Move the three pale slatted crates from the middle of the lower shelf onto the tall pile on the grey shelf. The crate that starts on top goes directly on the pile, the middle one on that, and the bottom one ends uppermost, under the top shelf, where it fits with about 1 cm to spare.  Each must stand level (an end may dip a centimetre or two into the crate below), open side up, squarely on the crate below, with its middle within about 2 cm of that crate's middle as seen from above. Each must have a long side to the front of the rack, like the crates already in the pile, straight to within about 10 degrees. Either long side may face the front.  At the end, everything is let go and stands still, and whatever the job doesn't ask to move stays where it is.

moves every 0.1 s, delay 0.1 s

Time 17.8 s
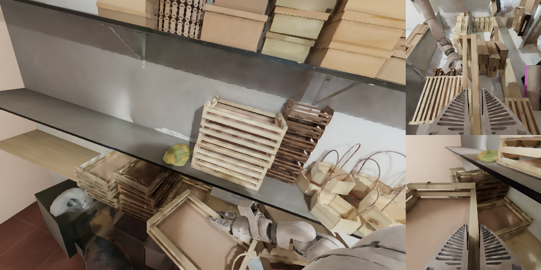C528 R544657370433555550559499581025e617579248 L502659313583497555502600502029e413595215 E471531

R498496501
R499497501
R498497501
R498497501
R499497501
R499498500
hold
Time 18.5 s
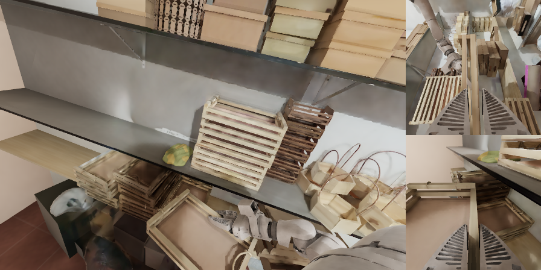C528 R544656370432555549558499581025e617579249 L502659313583497555502600502029e413595215 E471531

hold
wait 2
L505499503
L511499506
L521499512
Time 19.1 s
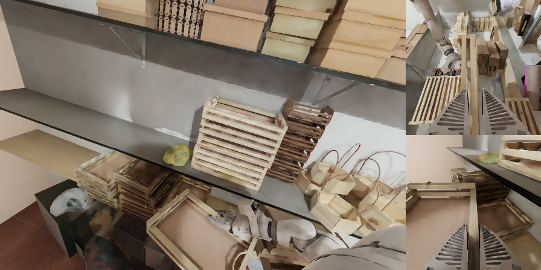C528 R544656370432555549558499581025e617579249 L502659313583498555502600501029e413596216 E471531

L528498516
L525497516
L520498513
L515499510
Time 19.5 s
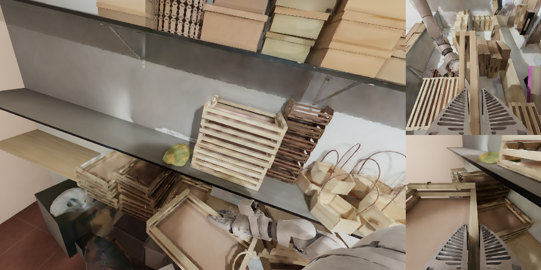C528 R544656370432555549558499581025e617579249 L511659319583497555502600502029e417599219 E471531

L514499509
L513499508
L513499508
L509500506500500499483
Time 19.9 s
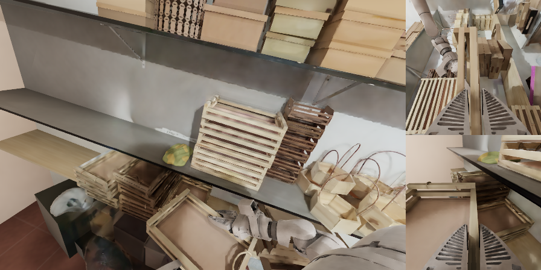C528 R544656370432554549558499581025e617579249 L516658322583497555502600502029e420600221 E471531

L505500504500500500483
L503498502501500500480
L503498501501500500481
L503498500501500500481
